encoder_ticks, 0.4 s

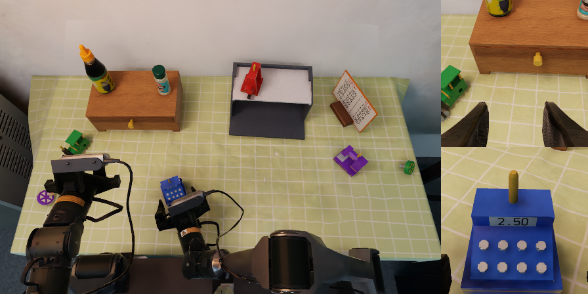R joints 86 129 -69 87 -54 -42, 189 152 47, 80 34 -50, 40 -92 1, 89. L joints 1 32 -28 3 33 -4, 216 317 247, 83 12 -55, 10 -99 -6, 34. Camera -13 19 861, 40 2 -91, 2 -100 -1
3024,3511,1267,3037,1430,1574,89,2061,2409,1727,2083,2429,2007,34

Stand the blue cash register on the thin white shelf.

3024,3513,1258,3033,1433,1576,90,2061,2409,1727,2083,2429,2007,35
